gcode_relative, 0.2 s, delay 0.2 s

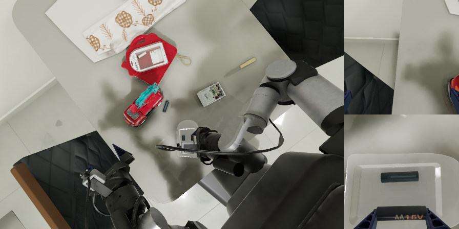R 222 -7 60, 30 27 -91, 67 -74 0, 50. L 446 225 206, 83 -10 -54, -14 -99 -2, 103. Camera 340 -9 842, 2 -4 -100, -77 -63 0

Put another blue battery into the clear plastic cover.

T1 G91 G1 X2.0 Y5.6 Z-10.6 A-4.1 B4.9 C0.2 S38.6
